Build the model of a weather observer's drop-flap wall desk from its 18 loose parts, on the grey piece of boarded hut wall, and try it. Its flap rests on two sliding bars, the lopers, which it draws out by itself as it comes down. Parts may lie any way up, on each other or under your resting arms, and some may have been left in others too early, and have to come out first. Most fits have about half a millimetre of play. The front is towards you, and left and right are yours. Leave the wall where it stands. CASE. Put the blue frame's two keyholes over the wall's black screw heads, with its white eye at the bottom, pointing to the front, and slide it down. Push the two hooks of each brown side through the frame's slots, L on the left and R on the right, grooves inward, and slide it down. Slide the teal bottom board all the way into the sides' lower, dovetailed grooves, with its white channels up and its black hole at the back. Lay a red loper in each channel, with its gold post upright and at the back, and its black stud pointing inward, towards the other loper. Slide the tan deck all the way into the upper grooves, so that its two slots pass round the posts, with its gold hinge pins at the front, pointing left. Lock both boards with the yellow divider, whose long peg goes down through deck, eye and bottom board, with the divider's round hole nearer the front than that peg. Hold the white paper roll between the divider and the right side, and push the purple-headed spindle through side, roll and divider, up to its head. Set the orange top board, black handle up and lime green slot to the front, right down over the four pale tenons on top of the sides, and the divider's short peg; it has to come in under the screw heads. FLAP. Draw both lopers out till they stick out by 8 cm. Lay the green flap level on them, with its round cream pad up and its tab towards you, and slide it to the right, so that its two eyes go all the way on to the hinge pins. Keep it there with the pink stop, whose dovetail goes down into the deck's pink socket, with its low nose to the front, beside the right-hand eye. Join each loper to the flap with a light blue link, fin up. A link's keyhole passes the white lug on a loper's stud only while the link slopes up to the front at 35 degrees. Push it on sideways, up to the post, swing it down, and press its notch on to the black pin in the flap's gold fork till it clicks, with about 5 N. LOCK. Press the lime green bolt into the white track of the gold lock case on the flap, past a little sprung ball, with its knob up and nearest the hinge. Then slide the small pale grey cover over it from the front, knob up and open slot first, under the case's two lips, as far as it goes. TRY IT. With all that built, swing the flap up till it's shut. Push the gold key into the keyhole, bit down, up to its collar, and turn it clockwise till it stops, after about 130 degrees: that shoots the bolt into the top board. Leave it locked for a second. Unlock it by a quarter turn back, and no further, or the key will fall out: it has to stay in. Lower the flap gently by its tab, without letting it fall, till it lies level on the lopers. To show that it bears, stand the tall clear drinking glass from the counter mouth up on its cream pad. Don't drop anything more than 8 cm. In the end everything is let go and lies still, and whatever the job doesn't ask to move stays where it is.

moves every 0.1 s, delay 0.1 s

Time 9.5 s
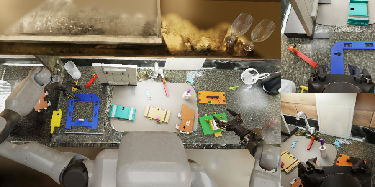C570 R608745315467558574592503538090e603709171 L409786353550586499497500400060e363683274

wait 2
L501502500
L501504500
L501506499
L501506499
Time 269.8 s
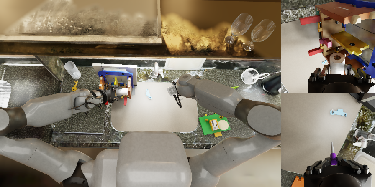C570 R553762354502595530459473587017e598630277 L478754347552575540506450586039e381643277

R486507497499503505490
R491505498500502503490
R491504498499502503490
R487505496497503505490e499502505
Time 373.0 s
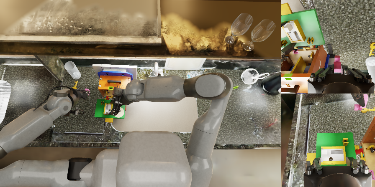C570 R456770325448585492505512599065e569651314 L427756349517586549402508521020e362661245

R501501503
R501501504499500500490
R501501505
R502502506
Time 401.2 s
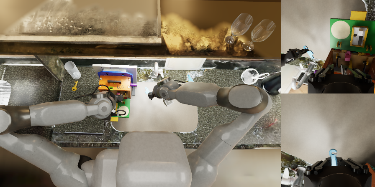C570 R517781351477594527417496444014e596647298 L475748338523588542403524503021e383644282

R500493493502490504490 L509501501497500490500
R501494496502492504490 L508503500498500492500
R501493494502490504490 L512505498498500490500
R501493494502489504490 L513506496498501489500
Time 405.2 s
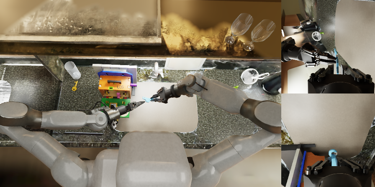C570 R517765337436577501495498400013e614652282 L508759332582540542456590499021e373682292

hold
hold
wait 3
L505503502499500499500
L509505503
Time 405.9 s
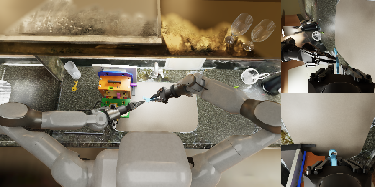C570 R517765337436577501496498400013e614652282 L509760333582540542457590499021e373683292

L509505504
L507504504
L506503504499499500500
L505503503
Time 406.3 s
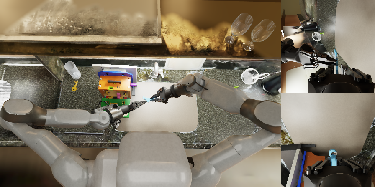C570 R517765337436577501496498400013e614652282 L512762334582540542457590498021e376684296

L504502502
L503502502
L504501503e501507501
L504502503e501508501
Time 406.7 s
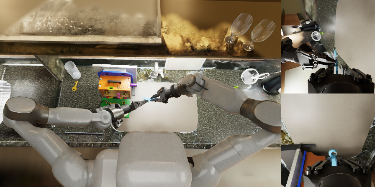C570 R517765337436577501496498400013e614652282 L513763335582540542457590498021e378685298

L503501502
hold
hold
L501500500500500500480
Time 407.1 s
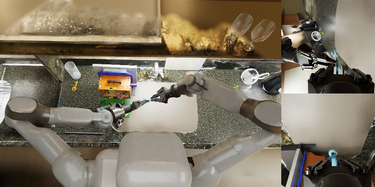C570 R517765337436577501496498400013e614652282 L514763335582540542457590497021e378687299

L501500501500500500480
L500500501500500500490
hold
hold
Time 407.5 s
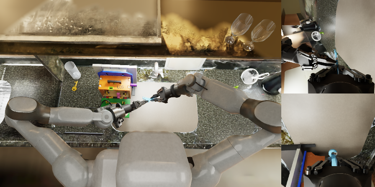C570 R517765337436577501496498400013e614652282 L515763335582540542457590498006e378687299

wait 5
R500500500500500500516
R500500500500500500516
R500500500500500500513
hold
hold
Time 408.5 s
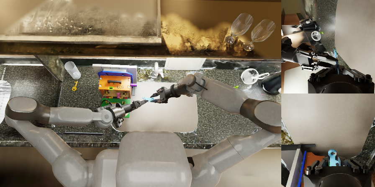C570 R517765337436577501496498400028e614651282 L514763336582540542457590498006e378687299

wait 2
R507491500
R515482500
R520477503
R521477504
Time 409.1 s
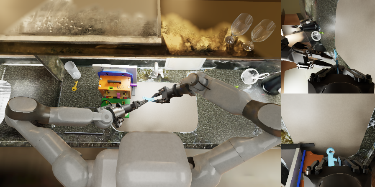C570 R520760336436577500497497400028e616651279 L515763335582540542457590498006e378687299

R513486504
R505495504
R502500501
hold
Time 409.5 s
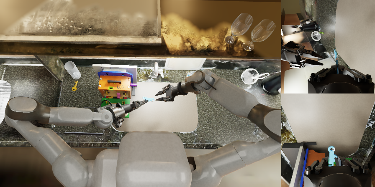C570 R524756337436577501496498400028e618650274 L515763335582540542457590498006e378687299

hold
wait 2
L504501493494498495496
L507502487487495491496
L507502485485494490496
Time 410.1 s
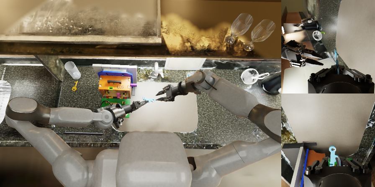C570 R525756337436577501496498400028e618650274 L515763334582539542462592491006e378689298

L506500486486495489496
L502501487486494489496
L498501489485494490496
L495499490485494490496
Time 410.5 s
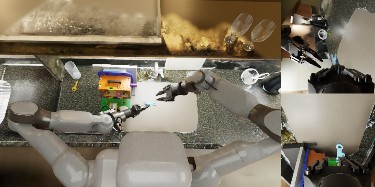C570 R525756337436577501496498400028e618650274 L517764328584535541478592468006e375696295

L492498494486493490496
L488498495486493491496
L485497496486493491496
L481495499486493491496
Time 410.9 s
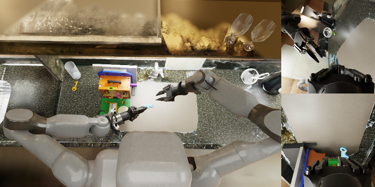C570 R525756337436577501496498400028e618650274 L513764325585531542495585447006e370699287

L478495501485492491496
L474495504486491492496
L472495505486492492496
L468494508486491493496
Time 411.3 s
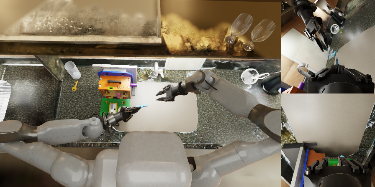C570 R525756337436577501496498400028e618650274 L503762325584530545513570430006e363698274

L466493511487490494496
L480494507493494496496
L480495508493494497496
L472495510489491496496
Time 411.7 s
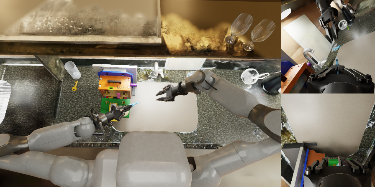C570 R525756337436577501496498400028e618650274 L492760328581532550527556421006e358696259

L478494510493493497496
L479494509493493498496
L471495512489490497496
L480496510493493498496
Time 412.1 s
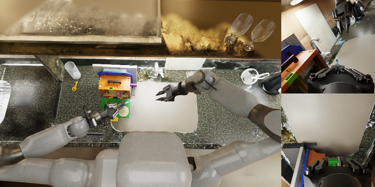C570 R525756337436577501496498400028e618650274 L481759331576536554539542418006e357695247

L481496511493493499496
L474497513489489499496
L471496516489487500496
L475497513488487500496
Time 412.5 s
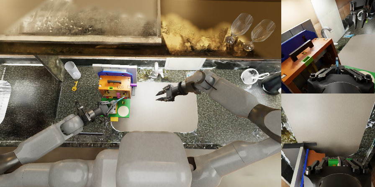C570 R525756337436577501496498400028e618650274 L471759336569543559552528419006e356695239

L479497513488486500496
L482497512489486501496
L486497511490487501496
L489498510490487501496
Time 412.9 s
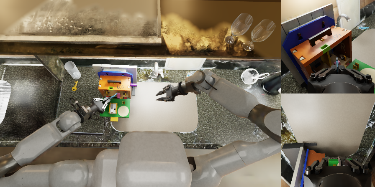C570 R525756337436577501496498400028e618650274 L462759340555555563568513428006e357695237

L491500509489487502496
L493500509490487503496
L495500508491487503496
L498501506490486502496
